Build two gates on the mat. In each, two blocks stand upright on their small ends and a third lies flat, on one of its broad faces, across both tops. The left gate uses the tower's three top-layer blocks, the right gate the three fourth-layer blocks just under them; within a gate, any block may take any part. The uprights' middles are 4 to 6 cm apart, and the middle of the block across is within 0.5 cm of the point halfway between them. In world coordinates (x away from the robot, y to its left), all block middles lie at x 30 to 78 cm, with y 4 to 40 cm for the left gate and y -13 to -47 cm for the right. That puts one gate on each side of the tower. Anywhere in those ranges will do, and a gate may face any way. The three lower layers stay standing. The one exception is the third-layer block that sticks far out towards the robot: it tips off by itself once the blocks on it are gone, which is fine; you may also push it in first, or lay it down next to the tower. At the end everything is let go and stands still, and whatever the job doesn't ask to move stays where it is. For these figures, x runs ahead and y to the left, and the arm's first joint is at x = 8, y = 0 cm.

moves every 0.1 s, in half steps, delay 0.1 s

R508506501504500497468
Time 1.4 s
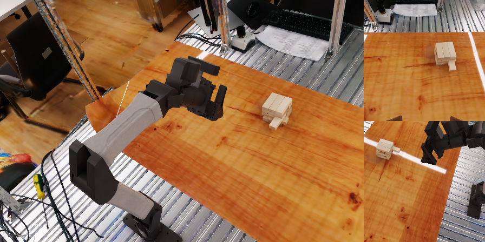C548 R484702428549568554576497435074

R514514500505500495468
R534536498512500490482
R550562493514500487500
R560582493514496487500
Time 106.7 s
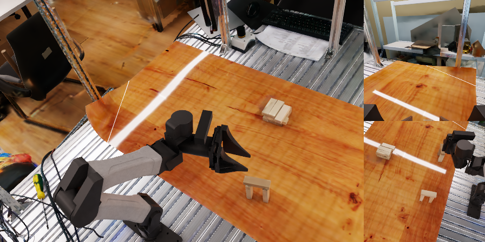C548 R505711384595510471471500404042

hold
hold
hold
hold
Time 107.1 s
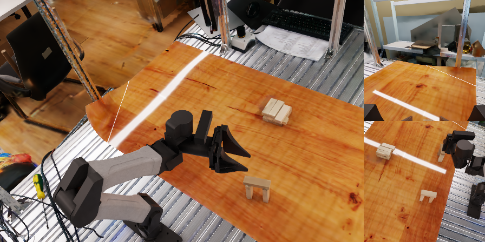C548 R505711384595510471471500404042

done
